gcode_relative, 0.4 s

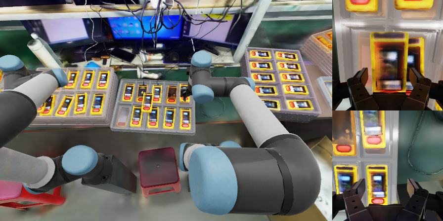R 315 -187 142, 0 0 -100, -9 -100 0, 68. L 337 627 131, 1 23 -97, 2 -97 -23, 68. Camera -171 -40 925, 48 -1 -88, -3 -100 0

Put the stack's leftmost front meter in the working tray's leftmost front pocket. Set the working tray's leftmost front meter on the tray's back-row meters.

T1 G91 G1 X0.0 Y0.0 Z0.0 A0.0 B0.0 C0.0 S68.0
T2 G91 G1 X-0.3 Y-0.1 Z-0.2 A-0.1 B0.1 C0.0 S47.9
